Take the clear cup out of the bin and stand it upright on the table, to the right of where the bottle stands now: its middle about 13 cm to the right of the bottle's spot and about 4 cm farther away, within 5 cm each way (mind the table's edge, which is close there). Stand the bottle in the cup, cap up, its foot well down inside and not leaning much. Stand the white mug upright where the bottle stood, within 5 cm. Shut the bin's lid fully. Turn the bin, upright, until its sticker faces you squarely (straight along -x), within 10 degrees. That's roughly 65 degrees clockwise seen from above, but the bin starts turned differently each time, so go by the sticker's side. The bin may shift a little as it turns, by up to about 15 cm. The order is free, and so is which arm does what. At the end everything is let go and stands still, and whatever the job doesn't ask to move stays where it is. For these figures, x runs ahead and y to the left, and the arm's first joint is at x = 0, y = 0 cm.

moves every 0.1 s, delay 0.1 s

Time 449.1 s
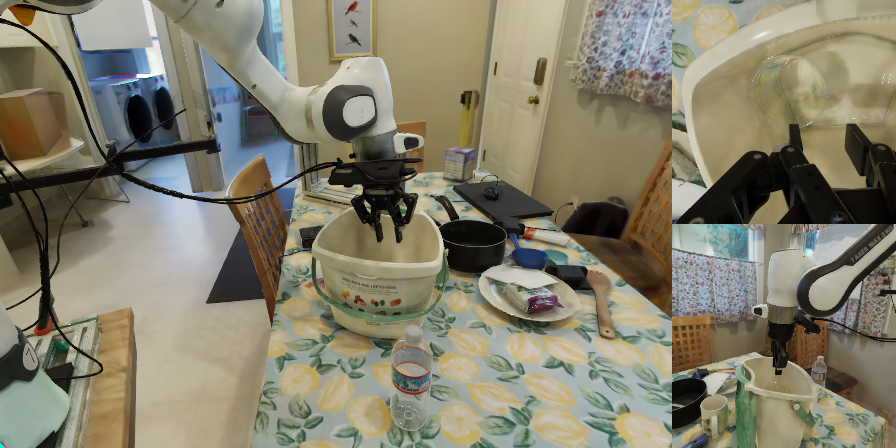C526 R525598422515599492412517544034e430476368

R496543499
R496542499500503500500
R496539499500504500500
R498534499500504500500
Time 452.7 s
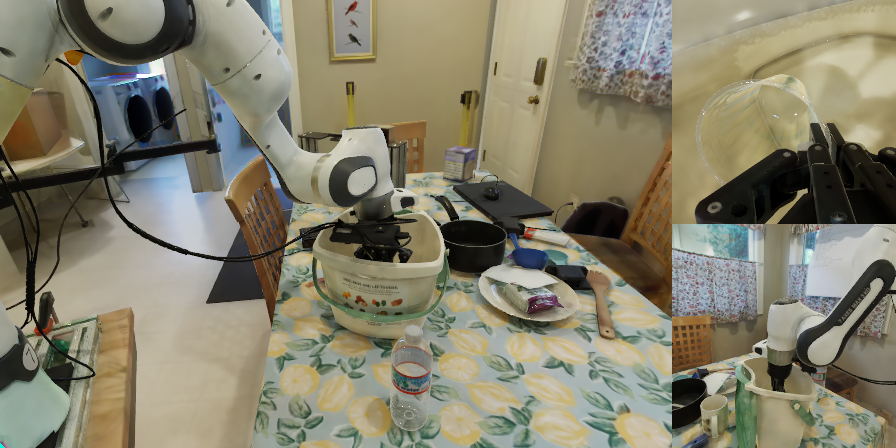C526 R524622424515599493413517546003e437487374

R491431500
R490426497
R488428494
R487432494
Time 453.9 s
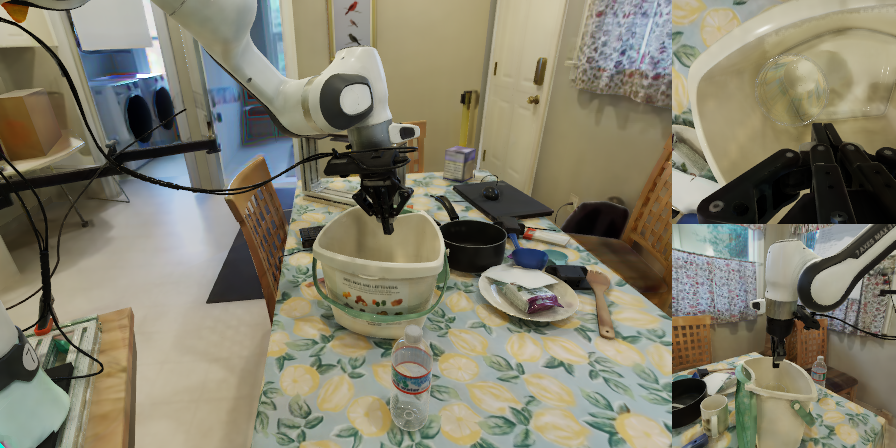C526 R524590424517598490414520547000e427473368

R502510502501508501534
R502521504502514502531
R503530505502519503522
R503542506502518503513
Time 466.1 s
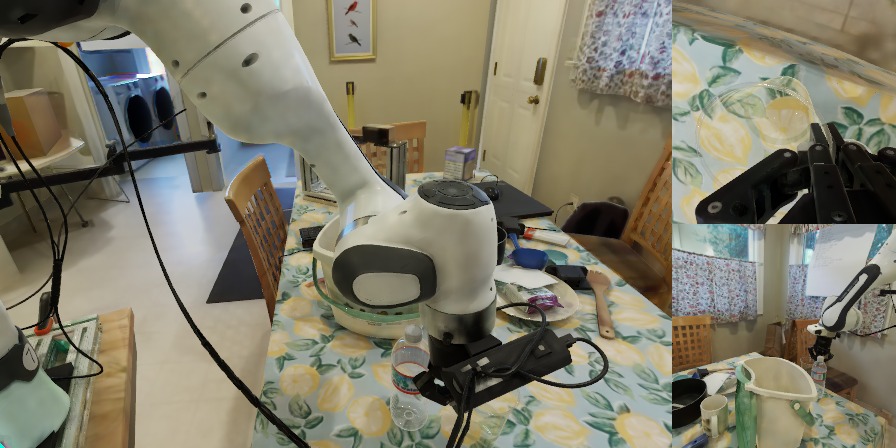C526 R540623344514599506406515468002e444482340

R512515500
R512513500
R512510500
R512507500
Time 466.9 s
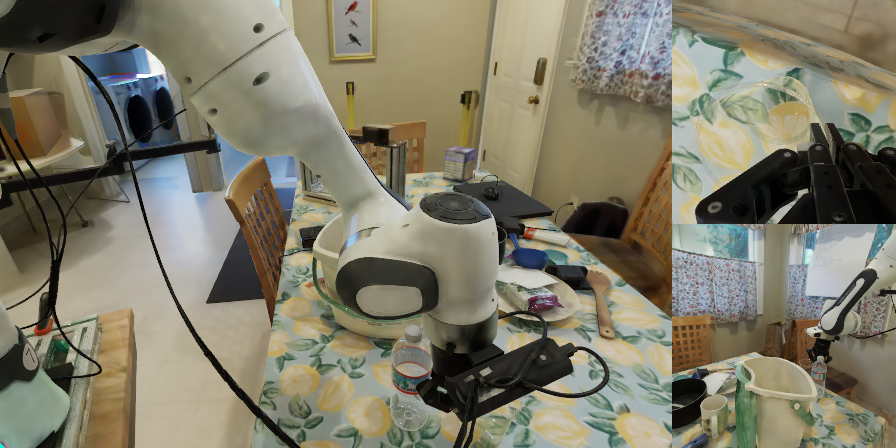C526 R542626344515599506407516468002e446485340

R503503500
hold
hold
hold
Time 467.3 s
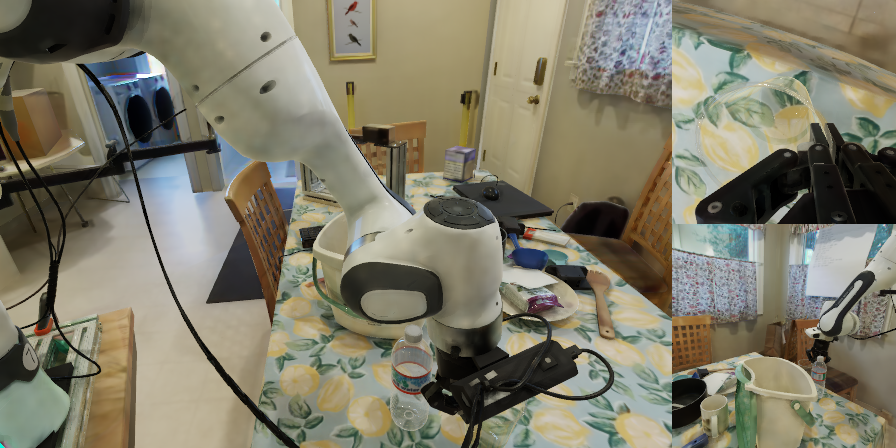C526 R544627344516599506407517468002e447486340

hold
R499499500500500500540
R499499500500500500540
R499499500500500500540
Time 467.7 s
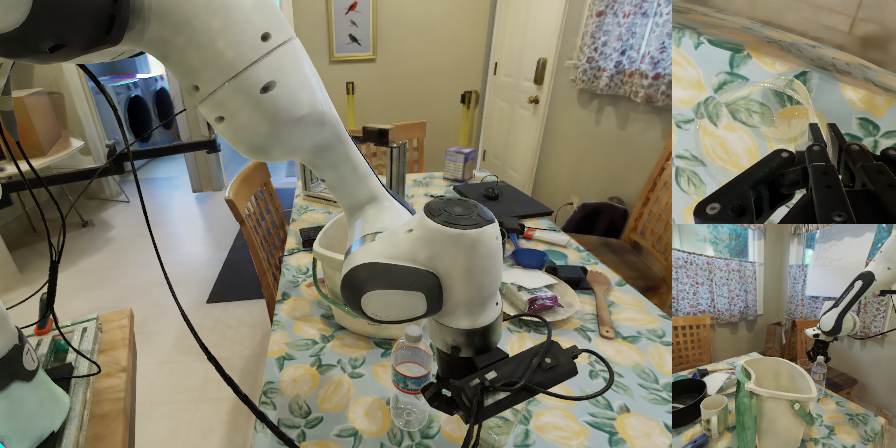C526 R544627344516599506407517468014e447486340

R499499500500500500540
R499487500500500500531
R499476500500500500522
R498455499499500501513
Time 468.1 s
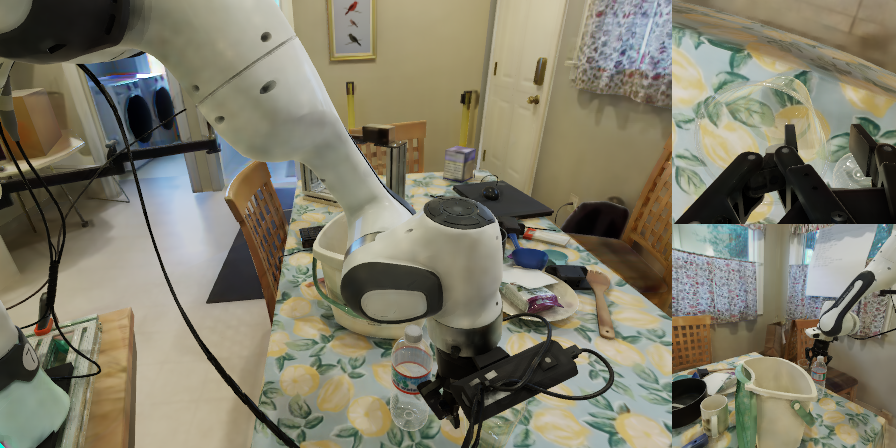C526 R544626344516598506407518468049e446485340

R496438499498500503505
R491425500498500506500
R487419500496500508500
R478424507495501509500
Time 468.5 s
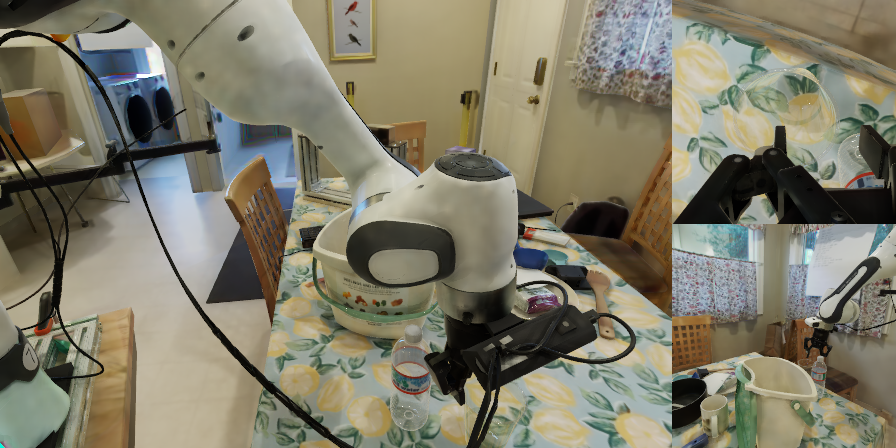C526 R546609345515599507407516466054e440478341

R470432513494502510500
R462454520494503509500
R459472521495503508500
R459486518495503507500
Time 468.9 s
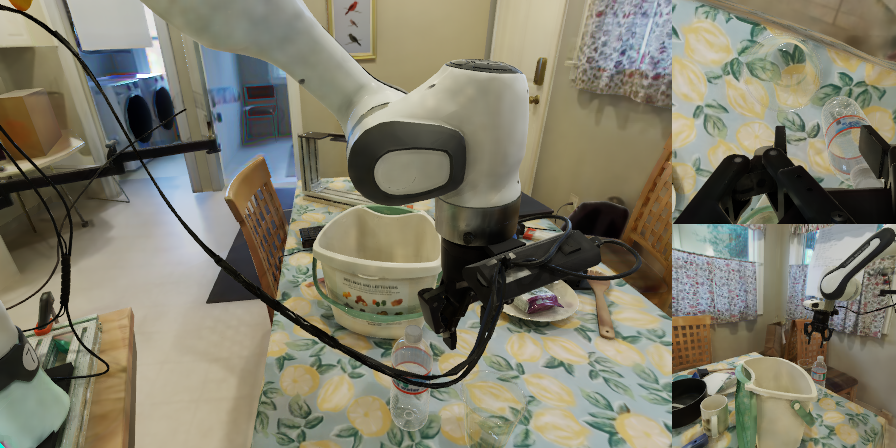C526 R540592352508600506407509465054e432470342

R462493512495503506500
R470495504495503505500
R474495502495503504500
R477495501495503503500
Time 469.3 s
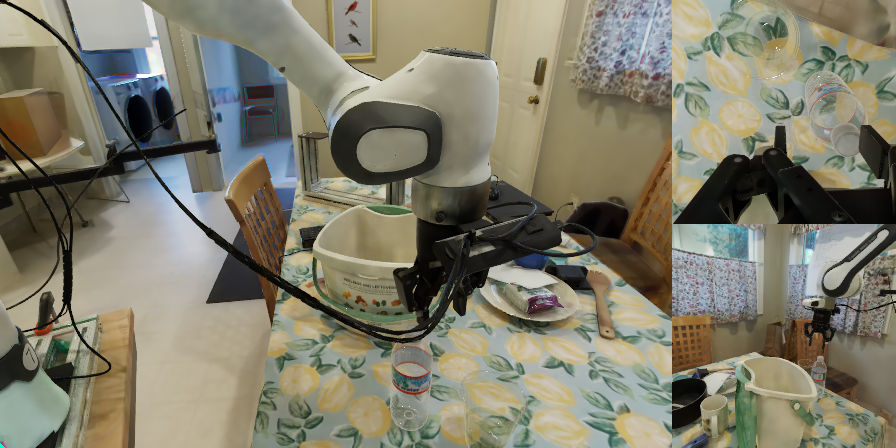C526 R533591357504600505407505465054e428467344

R478495501496503503500
R479495501496503503500
R480494500496503503500
R480494500496503503500
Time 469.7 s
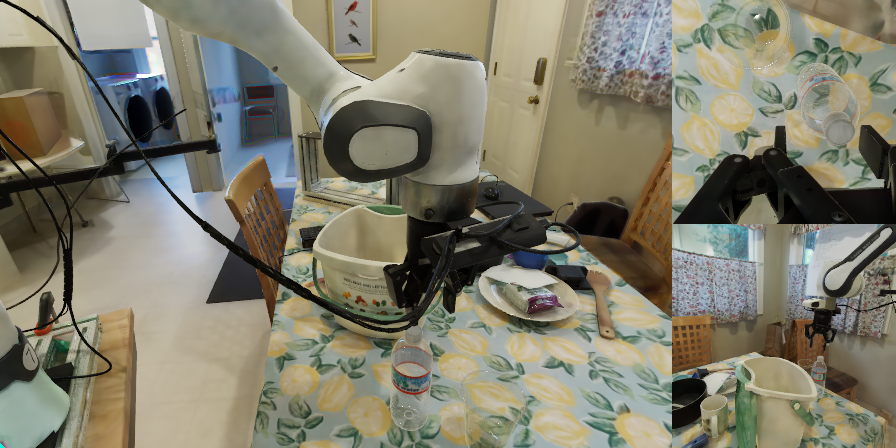C526 R530592359503600504406504465054e427466345

R480494500496503503500
R481494499496502502500
R484494498496502502500
R486494496496503502500
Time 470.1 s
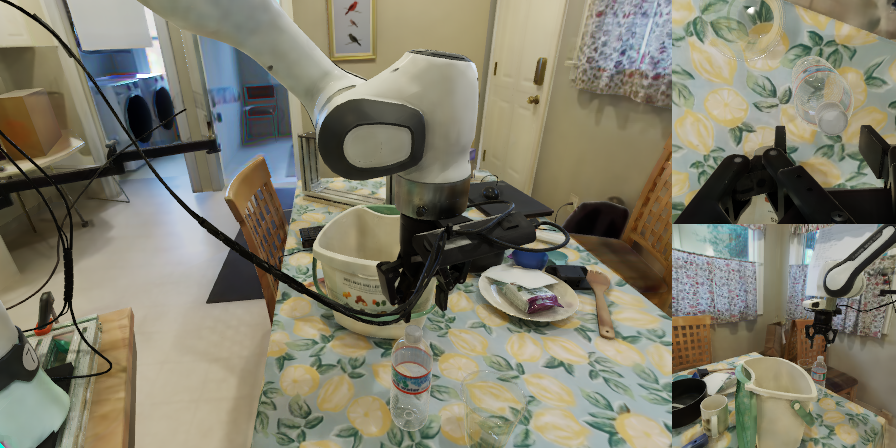C526 R528592361502600504406503465054e426466345

R488494495496503501500
R489494494496503501500
R489494494496502501500
R490494495496502501500
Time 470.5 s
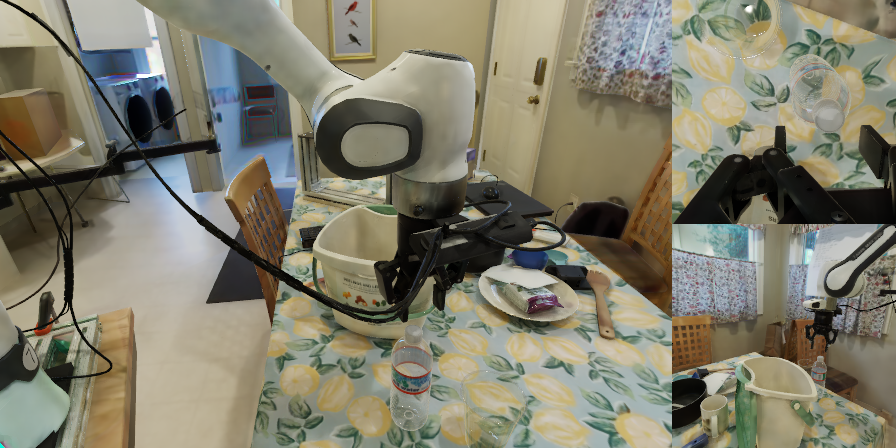C526 R528592361501600503406502465054e425465345

R491494496497502501500
R493496497498502501500
R496498497
R498500498
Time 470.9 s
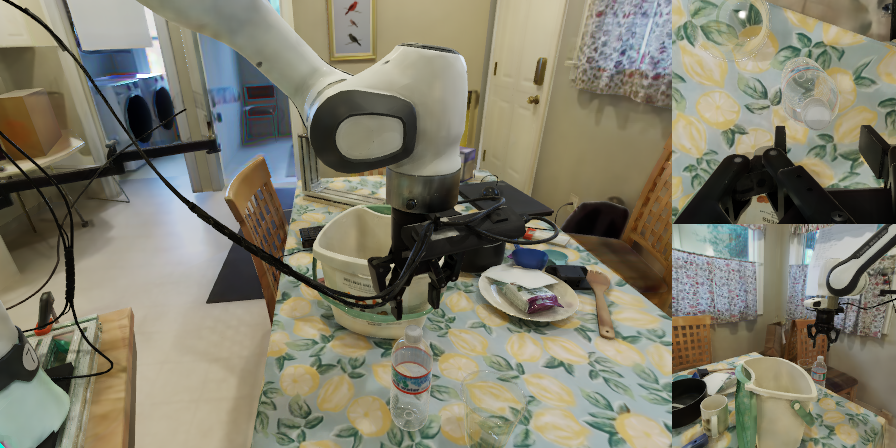C526 R525590360501600501406501467054e424464345

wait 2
R502501500
R502501500
R502501500
R502501501
R502501501
R502501501
R502501500
R502512501
R503521501
R503526501
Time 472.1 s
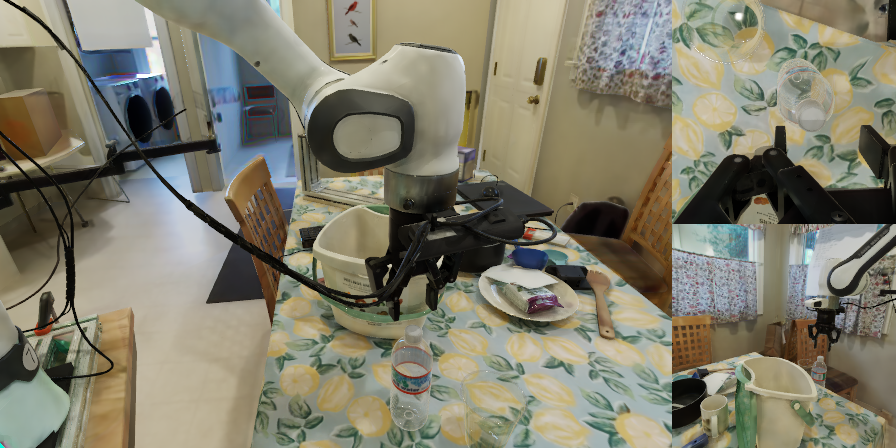C526 R524592359500600500406500467054e424464345

R505527501
R506524502
R506520502
R506516502
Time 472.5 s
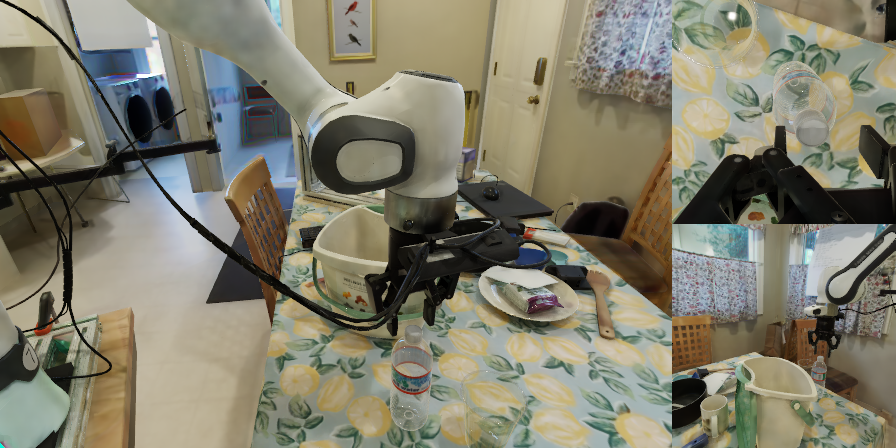C526 R524599359499600499406498467054e427467346

R506514503
R506513503
R506512503
R505512503
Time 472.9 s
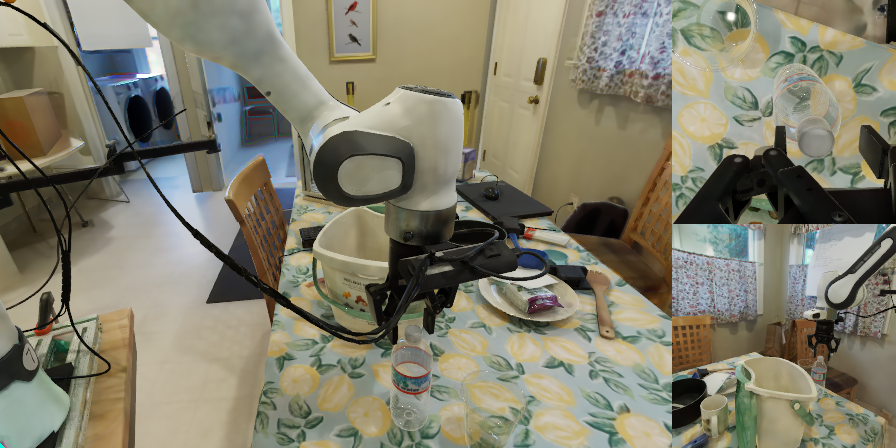C526 R524602359499600499406498467054e429468347

R505510503
R505507503
R505505503
R505503503
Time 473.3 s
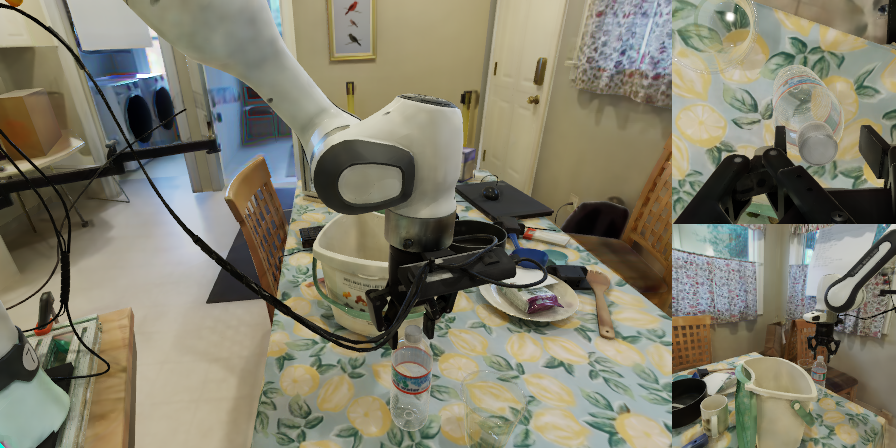C526 R524604359499600499406498467054e430469347

R505503503
R504503503
R502502503
R501501502
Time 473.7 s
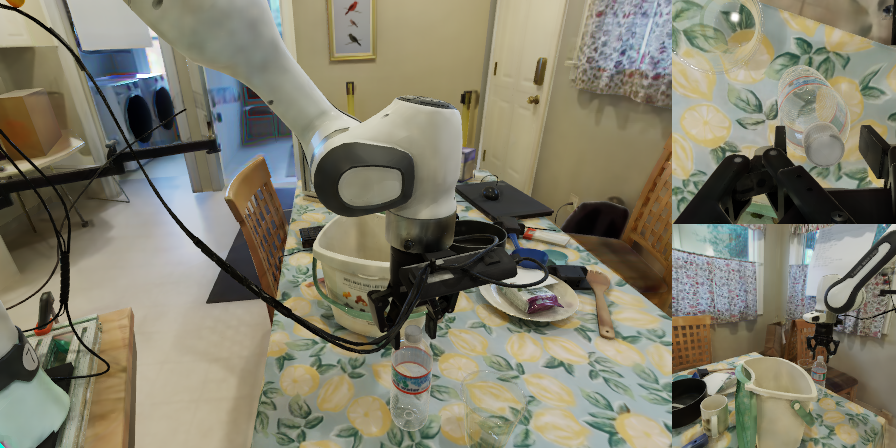C526 R525604359500600499406500467054e430469347

hold
hold
hold
hold
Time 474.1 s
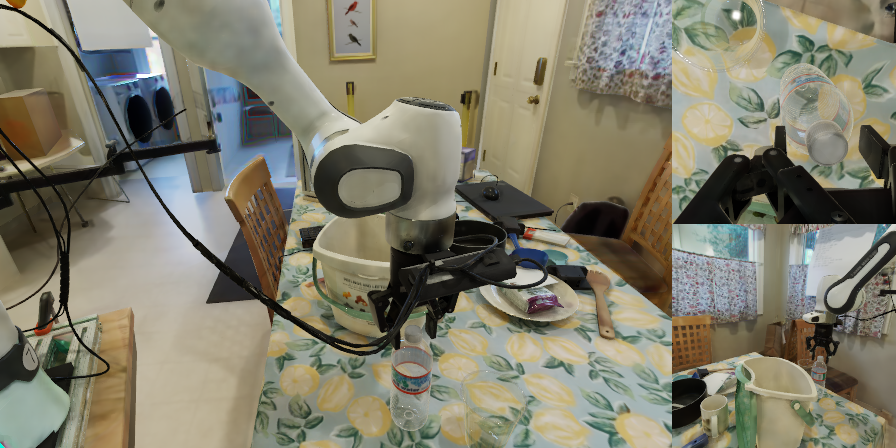C526 R525604360501600500405501468054e431469347

hold
hold
hold
hold
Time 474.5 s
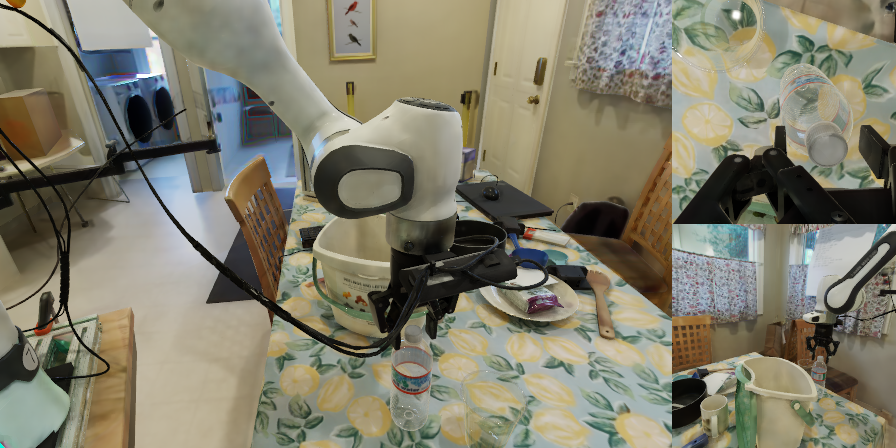C526 R525604360500600500405501467054e431469347

R500499500500500500460
R500499500500500500460
R500499500500500500460
R500499500500500500460
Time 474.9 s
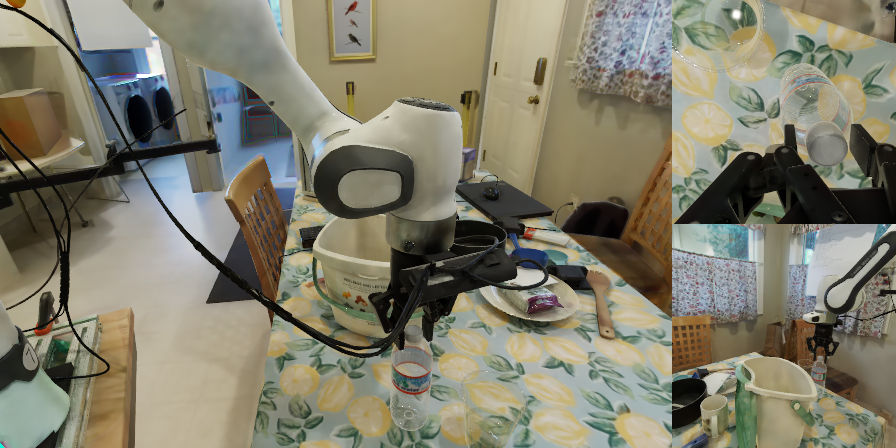C526 R525604360500600500406501467032e431469347

R500499500500500500468
R498501500500500501473
R498490500500500501473
R498480500500500501473
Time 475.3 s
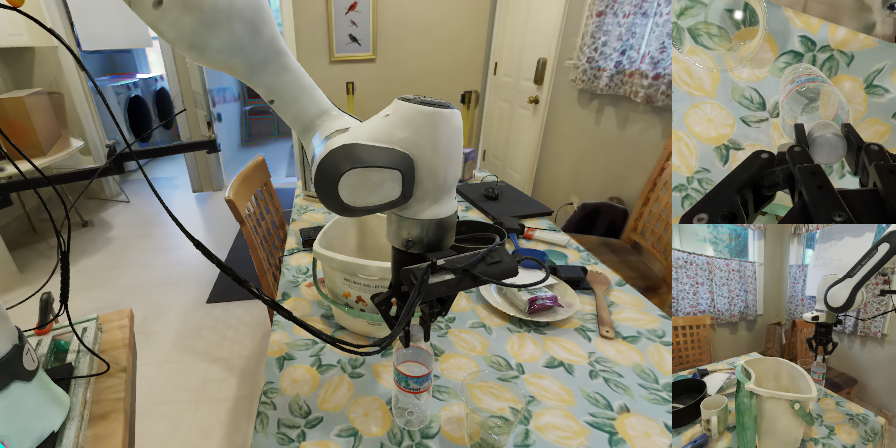C526 R526604360501600501406501467027e430469346

R498459499
R498441499
R497430499
R495426498
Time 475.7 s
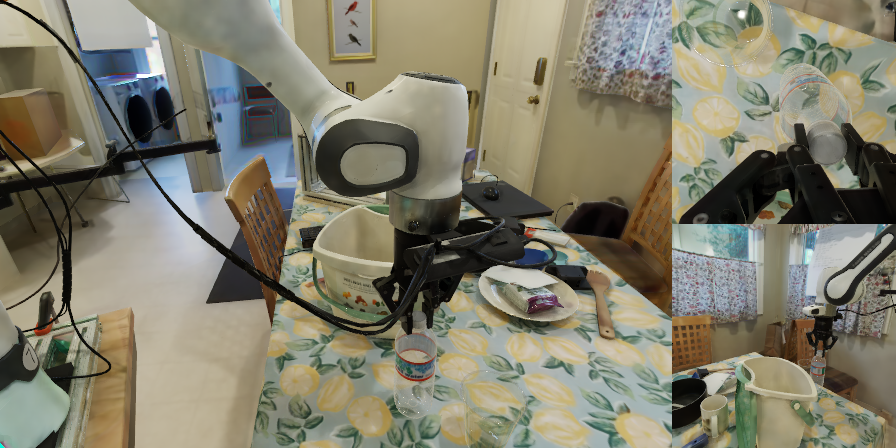C526 R527592360501600501406501467027e426466346

R494447497
R493469496
R494488495
R495499495
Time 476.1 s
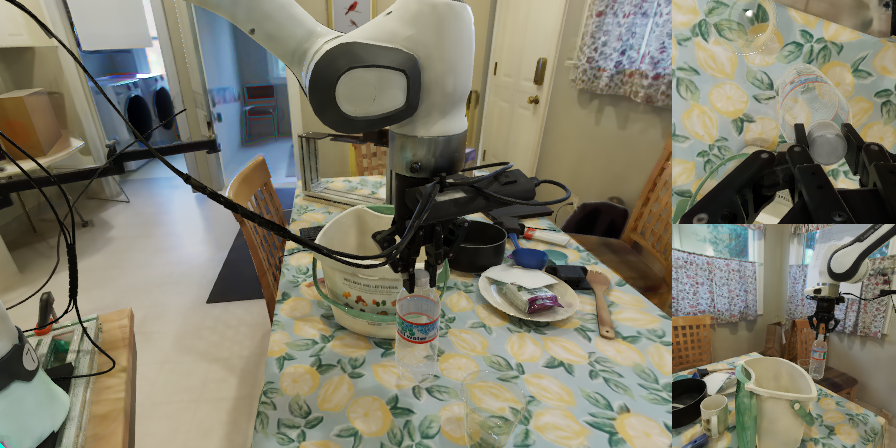C526 R527579361502600502406502467027e419461344

R495501495
R496501495
R497501495
R498500495
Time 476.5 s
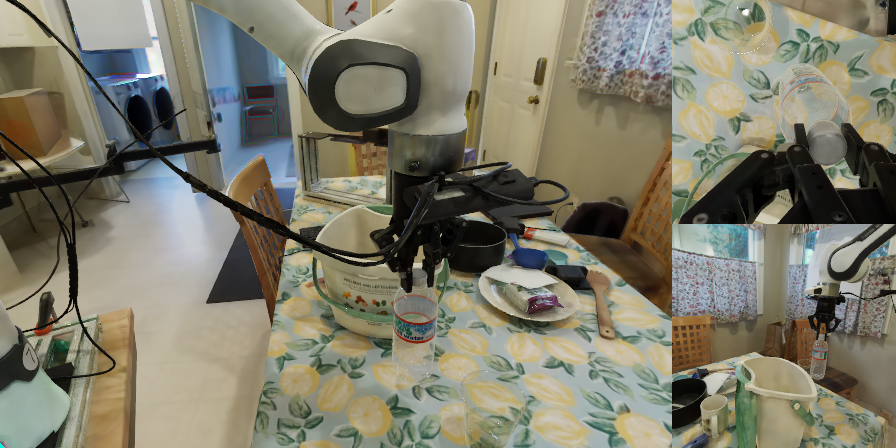C526 R526579361500600502406501467027e419461344

R499500496
hold
hold
hold
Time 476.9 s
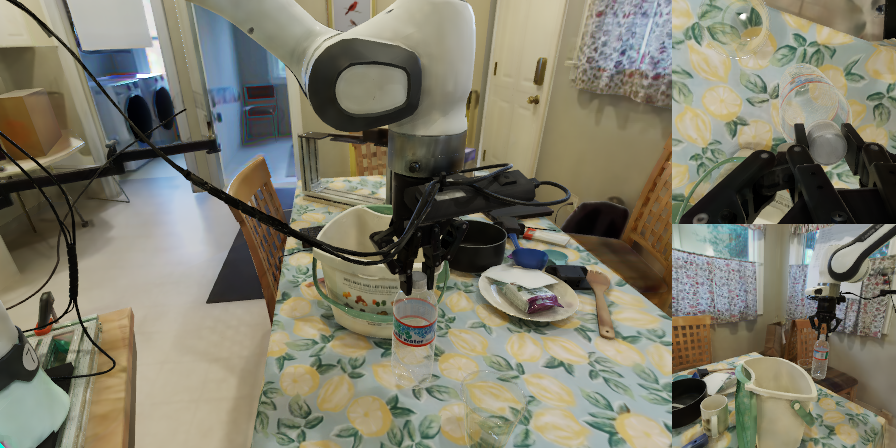C526 R525579359500600501406500466027e419461344

hold
hold
R501487501
R503475500
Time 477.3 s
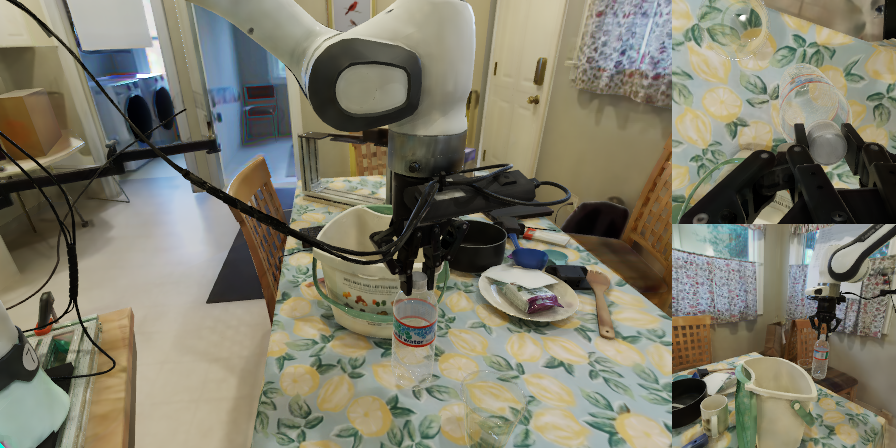C526 R525579359500600500406500467027e419461344

R516462494
R528452489
R539461484
R546475481
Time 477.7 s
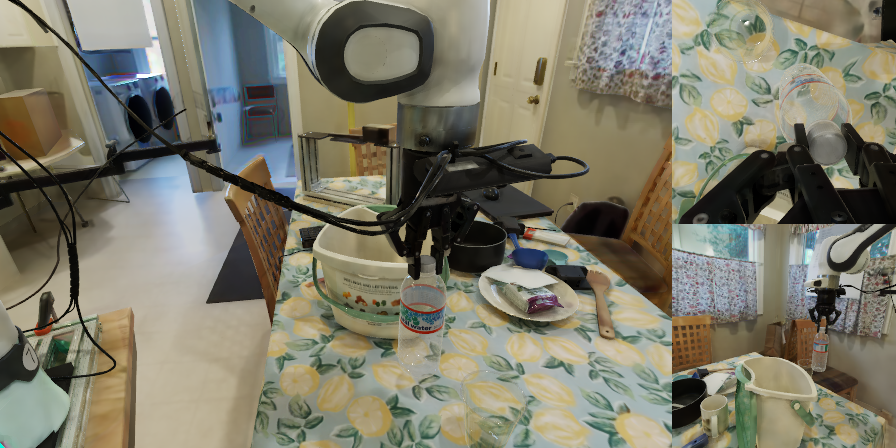C526 R530568357500600500405500469027e419461343

R550490480
R554505480
R556514482501497501490
R550516486501497501490
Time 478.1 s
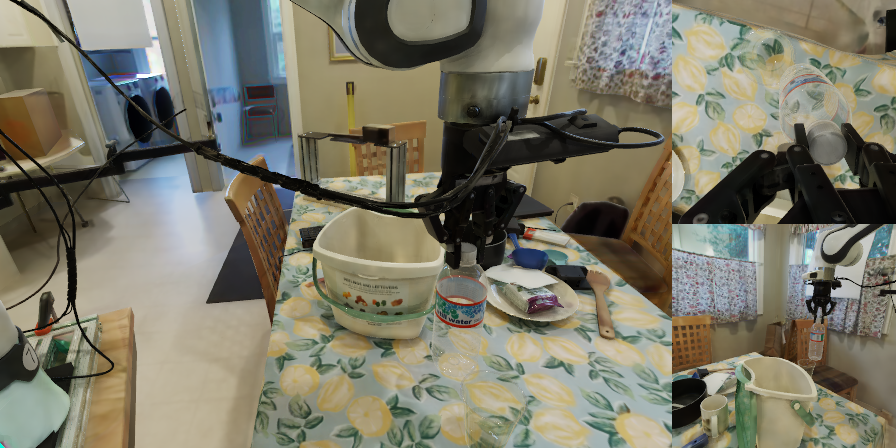C526 R542565350501600499405501470027e426465343

R541527491502497501490
R532536496502496501490
R524534500503496501490
R518539503503497500490
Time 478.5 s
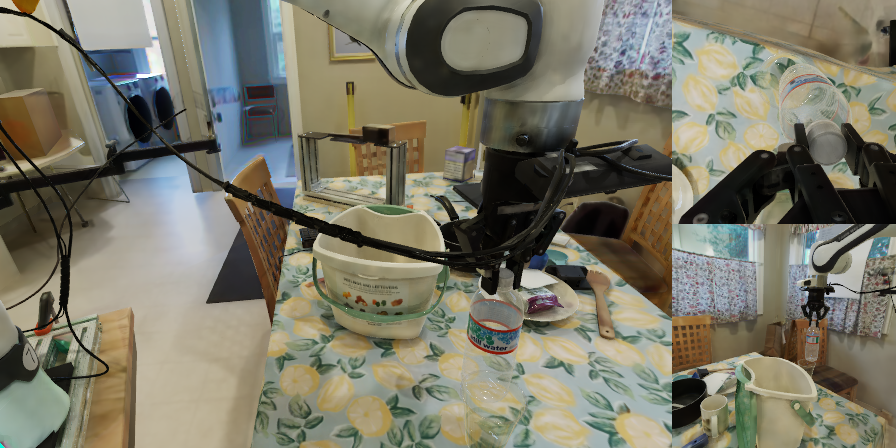C526 R549574346499600497405498469027e435472343

R516542504504497498490
R514538505504497498490
R512542505504497498490
R509541505504498498490
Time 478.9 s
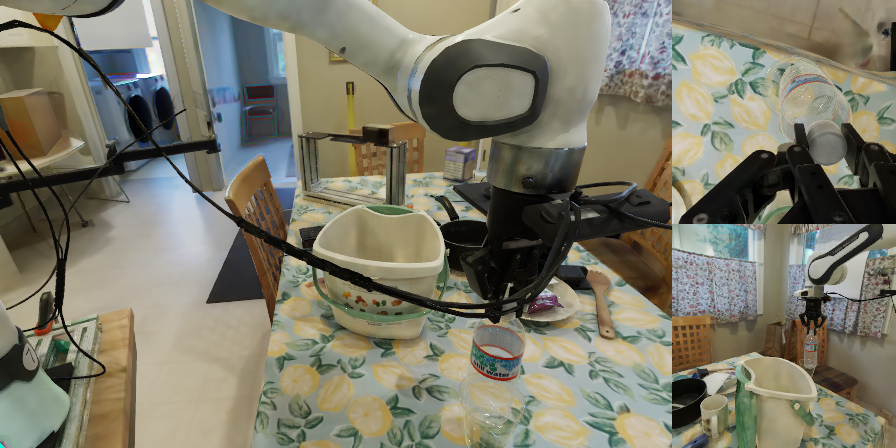C526 R551584346498600497405497469027e440477344

R508537506504498498490
R507530506504498498490
R506525506504498498490
R506520506505498498490
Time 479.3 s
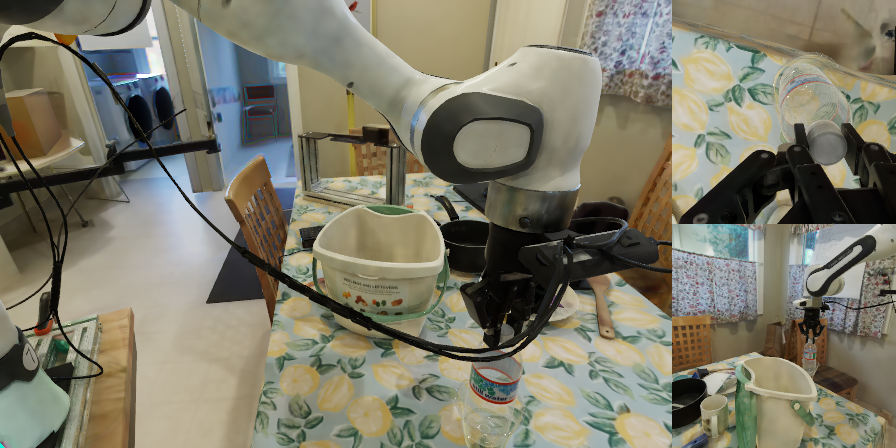C526 R552594346498600496405497469027e443481344

R505517506505498498490
R505515506505498498490
R505514506505498498490
R505514506505498498490
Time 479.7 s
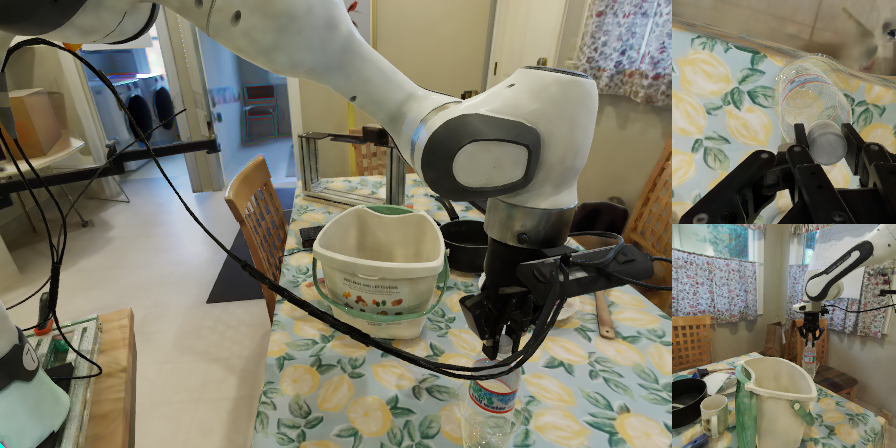C526 R552598346498600497405497469027e444483344

R505514506504497498490
R505513506504497498490
R505511506504497498490
R505508506504498498490
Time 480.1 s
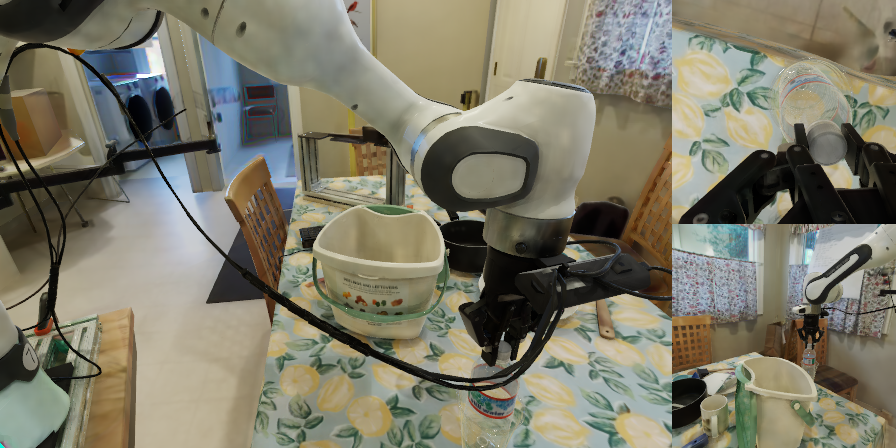C526 R552600346498600497405497469027e445484344

R505505505504498498490
R505504505504498498490
R505504505504498498490
R505504505504498498490
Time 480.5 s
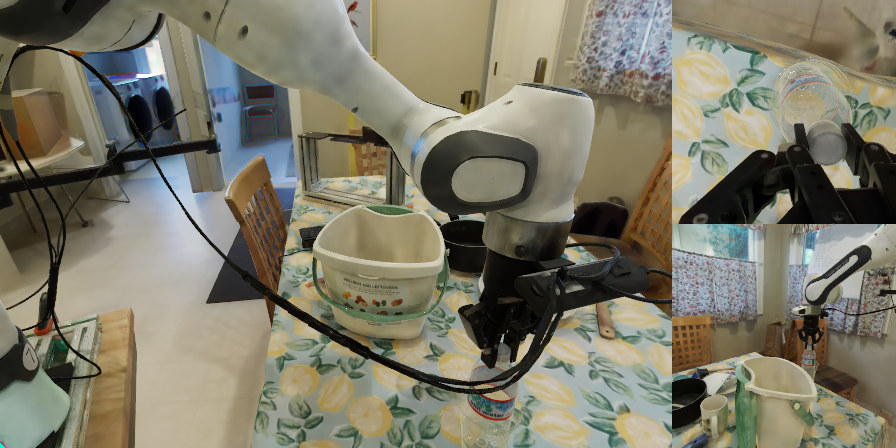C526 R552601346498600497405497469027e445484344

R503504505504498498490
R502503503503499499490
R500502502
hold
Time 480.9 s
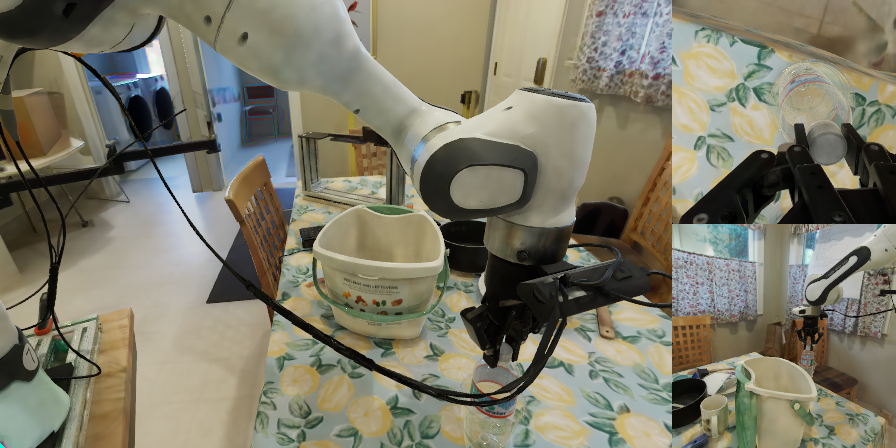C526 R553602347500600500405500468027e446484344

hold
hold
hold
hold
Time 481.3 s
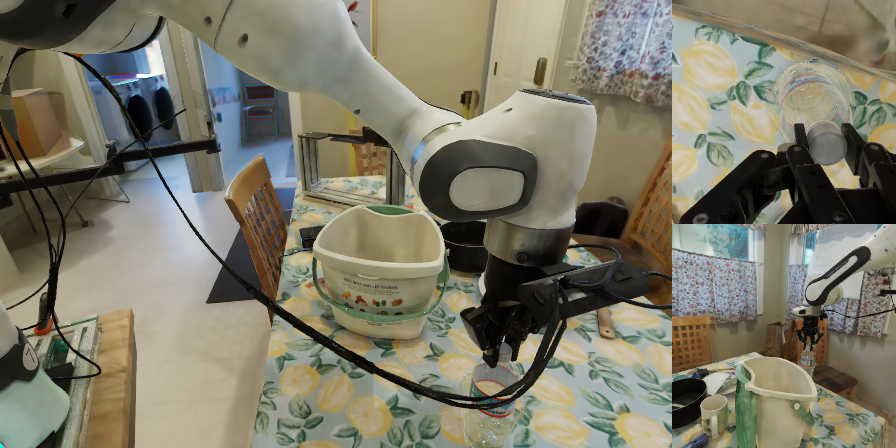C526 R553602347500600501405500467027e446484343

hold
R500499499500500500522
R500499499500500500522
R500499500500500500522
R500498499500500500515
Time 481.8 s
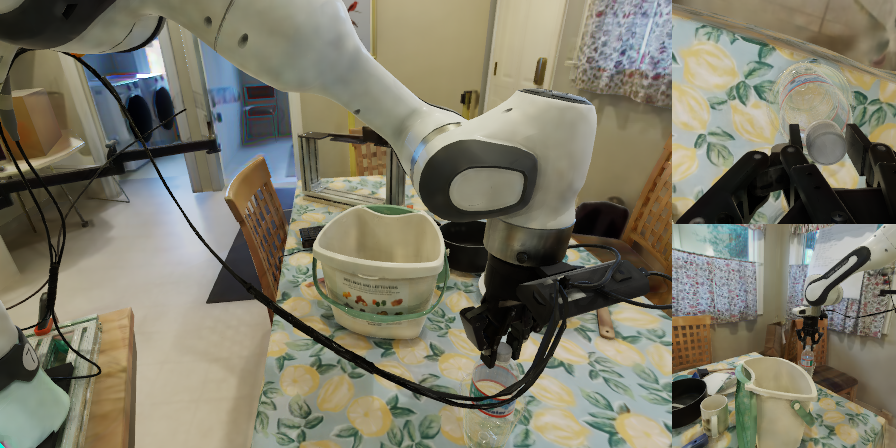C526 R553602347500600501405500467043e446484343

R499486500500500500506
R498475501
R490458510500499500500
R481445518500497501500
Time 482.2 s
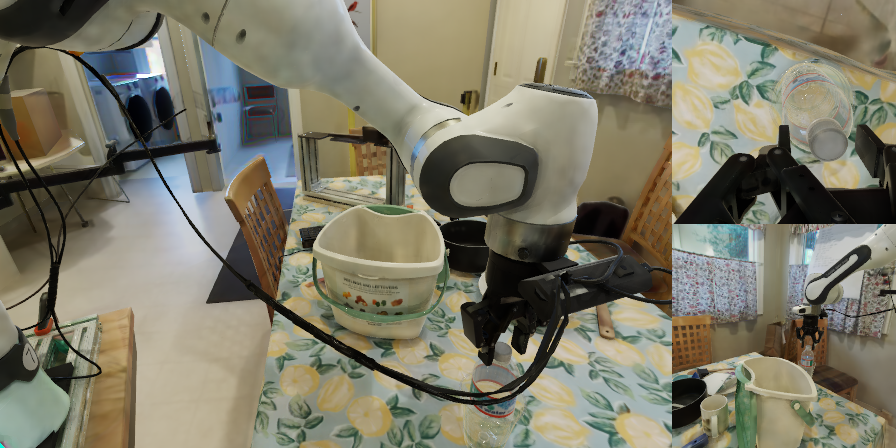C526 R554598348501600501406502467049e444482344

R469451528499495501500
R461463533499492502500
R456477534498491502500
R454489532497491502500
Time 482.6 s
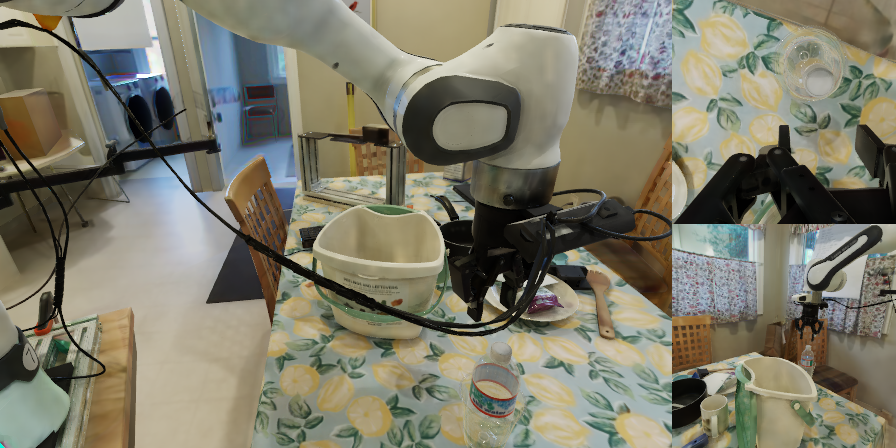C526 R548586358502600503408503462049e437475345

R455495530496491502500
R458498529496491501500
R460498529497491500500
R461498529497492499500
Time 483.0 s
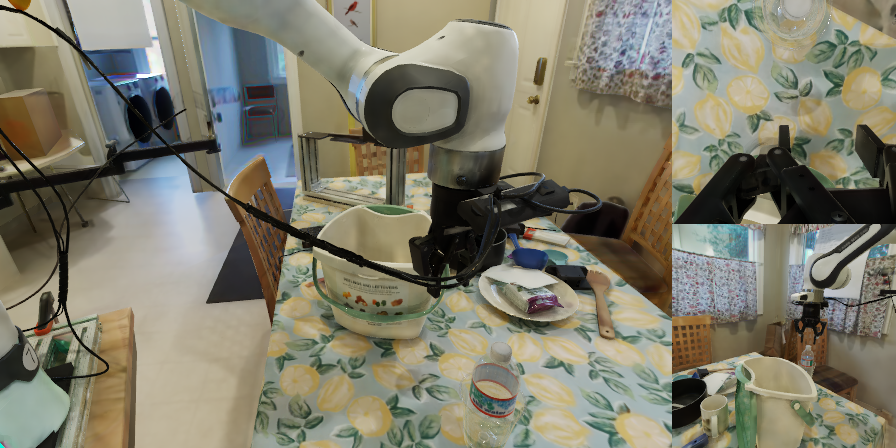C526 R536586369499600503411500454049e431469347

R462497529497492499500
R462496529497492498500
R463496530497492498500
R463496530497493498500
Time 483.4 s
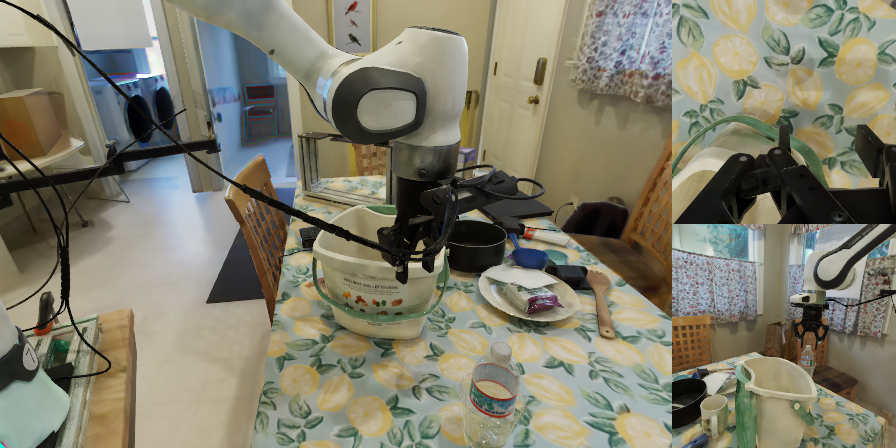C526 R526587380499600503416501446049e425466349

R463496529497493498500
R464496529497494498500
R465496529497494498500
R465497530497494498500
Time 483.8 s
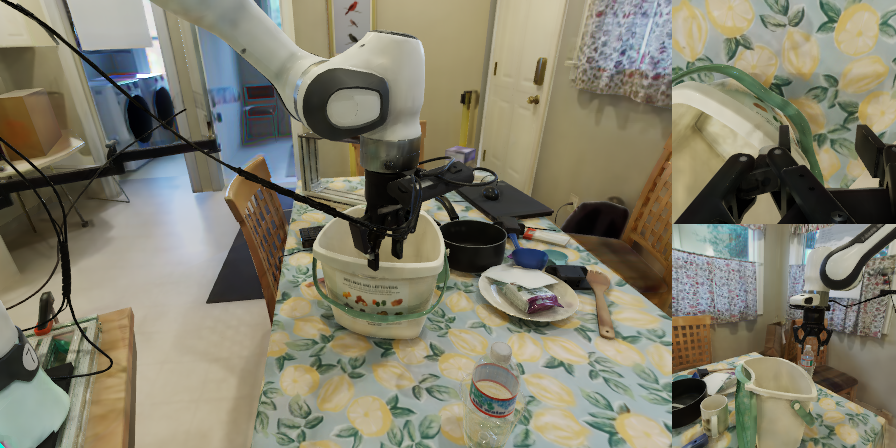C526 R515587391498600503421501438049e420463351

R466497530497494498500
R467497530497494498500
R467496530497494498500
R470496527497495498500
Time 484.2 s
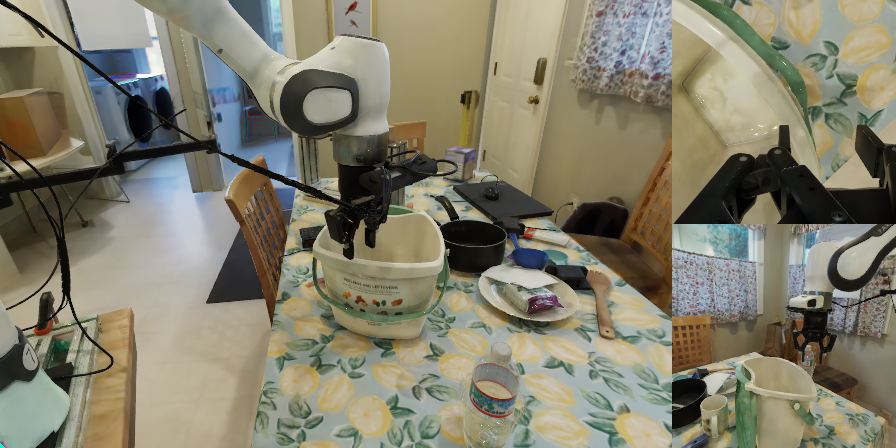C526 R505587403498600503427500432049e416461353

R474496523497496497500
R479496518497497497500
R487496510497499497500
R490496508497499498500
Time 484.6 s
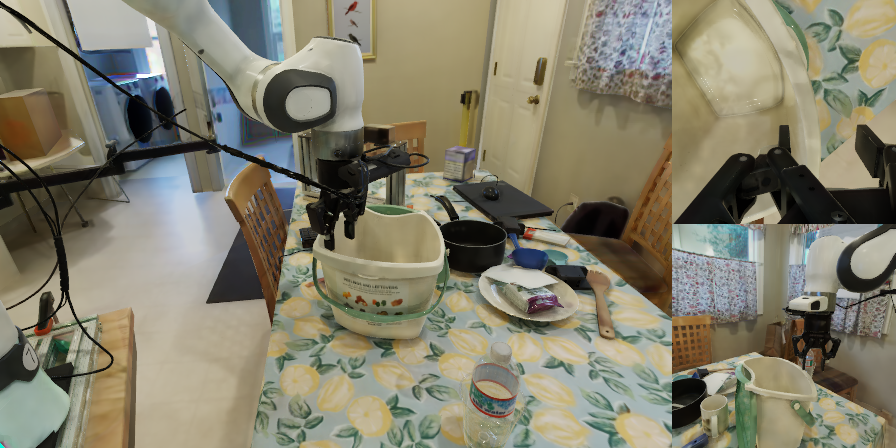C526 R497588410498600502431500428049e413460354

R492496506498500498500
R493496506498500498500
R493496506498500497500
R494495506498500497500
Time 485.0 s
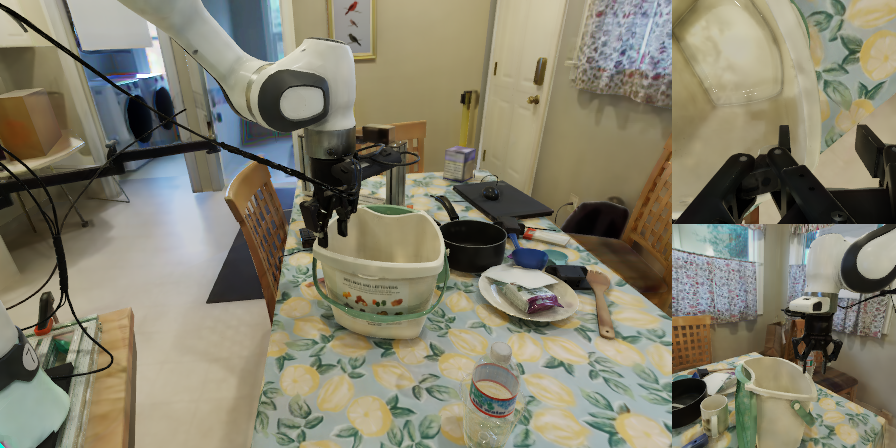C526 R494588413498600502433500426049e412460355

R494495506498500497500
R494495505497500498500
R495496505497500498500
R497496502497501498500
